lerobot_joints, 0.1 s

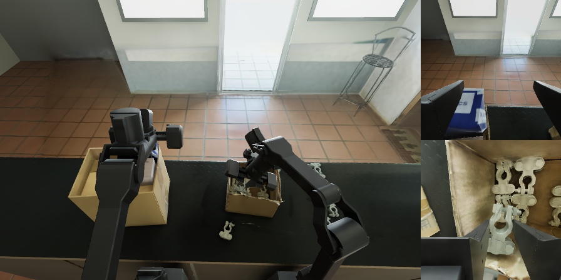R joints 22 102 87 -65 -17 30, 321 -48 131, 4 34 -94, -12 -93 -34, 23. L joints 1 68 83 -38 0 0, 361 236 382, 93 2 -38, 2 -100 -1, 86. Camera -67 55 797, 68 2 -74, 2 -100 -1
{"right_j1.pos": 21.6, "right_j2.pos": 101.8, "right_j3.pos": 86.8, "right_j4.pos": -65.2, "right_j5.pos": -17.5, "right_j6.pos": 30.3, "right_grip.pos": 27, "left_j1.pos": 1.1, "left_j2.pos": 67.7, "left_j3.pos": 83.0, "left_j4.pos": -37.7, "left_j5.pos": 0.1, "left_j6.pos": 0.2, "left_grip.pos": 100}

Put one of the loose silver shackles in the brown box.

{"right_j1.pos": 21.5, "right_j2.pos": 101.6, "right_j3.pos": 85.4, "right_j4.pos": -63.8, "right_j5.pos": -17.7, "right_j6.pos": 30.2, "right_grip.pos": 15, "left_j1.pos": 1.1, "left_j2.pos": 67.7, "left_j3.pos": 83.0, "left_j4.pos": -37.7, "left_j5.pos": 0.1, "left_j6.pos": 0.2, "left_grip.pos": 100}
